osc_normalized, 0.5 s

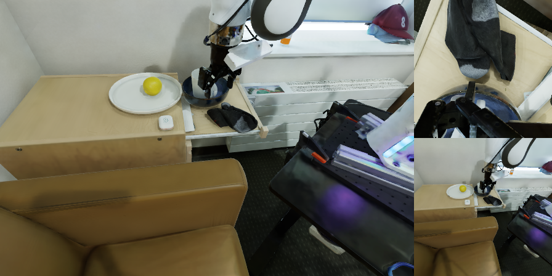R 467 201 123, 5 -5 -100, 12 99 -5, 84. Camera 110 626 487, 47 -51 -72, -69 -72 6

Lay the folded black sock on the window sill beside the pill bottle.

[0.006, 0.008, -0.036, 0.000, 0.000, 0.000, -0.99]
